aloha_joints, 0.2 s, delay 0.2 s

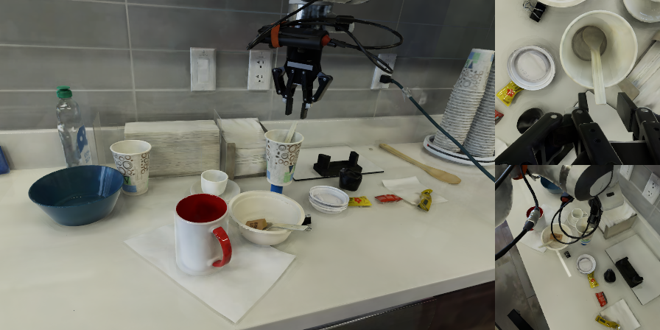R joints -1 23 -3 -92 0 115 72, 670 -46 213, -1 0 -100, 97 26 0, 36. Camera 219 495 407, 67 -60 -44, -64 -76 7
[-0.020, 0.395, -0.056, -1.605, 0.004, 2.013, 1.253, 0.40]

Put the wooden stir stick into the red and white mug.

[-0.019, 0.404, -0.055, -1.591, 0.003, 2.008, 1.253, 0.40]
